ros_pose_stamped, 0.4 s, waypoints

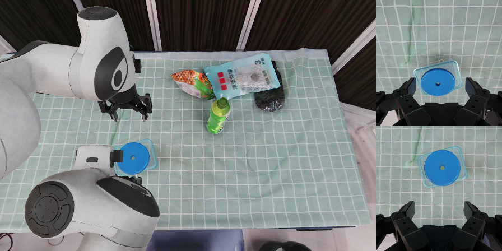R 269 174 204, 24 4 -97, 9 -100 -1, 78. L 459 175 188, -23 -2 -97, 8 -100 0, 78. Camera 192 -10 842, 37 1 -93, 8 -100 2
right_pose: {position: {x: 0.2694, y: 0.1738, z: 0.2036}, orientation: {x: -0.991, y: -0.043, z: -0.124, w: 0.012}}
right_gripper: {position: 0.0780}
left_pose: {position: {x: 0.4586, y: 0.1754, z: 0.1876}, orientation: {x: 0.993, y: 0.039, z: -0.115, w: 0.004}}
left_gripper: {position: 0.0780}

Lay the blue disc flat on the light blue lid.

right_pose: {position: {x: 0.2583, y: 0.1666, z: 0.1935}, orientation: {x: -0.993, y: -0.045, z: -0.113, w: 0.001}}
right_gripper: {position: 0.0781}
left_pose: {position: {x: 0.4744, y: 0.1826, z: 0.1903}, orientation: {x: 0.994, y: 0.041, z: -0.103, w: -0.005}}
left_gripper: {position: 0.0778}
